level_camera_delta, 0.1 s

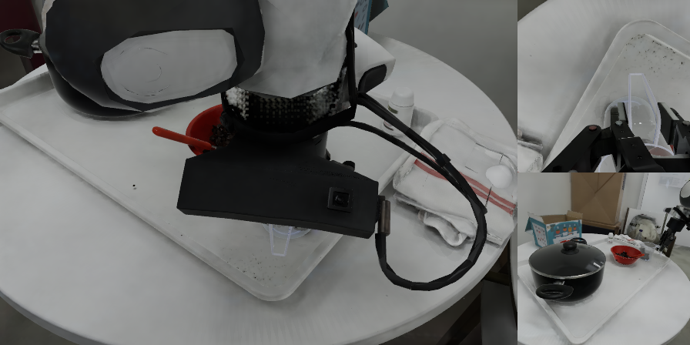R 24 342 342, 4 97 24, -98 -1 19, 34. Camera 418, 0 64 77, 100 0 0

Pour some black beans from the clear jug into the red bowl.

R500500500500500500541
